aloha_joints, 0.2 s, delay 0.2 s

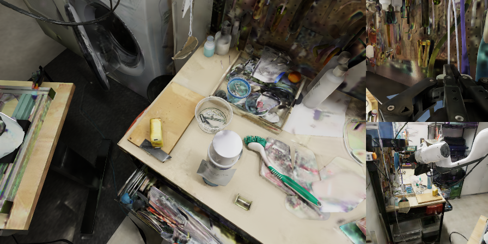R joints -9 -6 30 -111 -83 167 92, 656 300 423, 94 11 -31, -11 99 4, 3. Camera 687 -285 651, -3 45 -89, 100 6 0
[-0.152, -0.104, 0.526, -1.936, -1.449, 2.918, 1.612, 0.04]

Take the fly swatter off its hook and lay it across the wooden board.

[-0.142, -0.154, 0.508, -1.958, -1.317, 2.928, 1.497, 0.00]
